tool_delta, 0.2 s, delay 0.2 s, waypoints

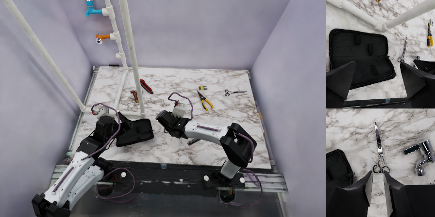R 33 910 452, -1 71 71, 96 20 -18, 23. L -212 845 413, 17 56 81, 81 -54 21, 88. Camera 999, -1 85 52, 100 1 0

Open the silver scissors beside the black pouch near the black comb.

R475494523482494501498 L500500500
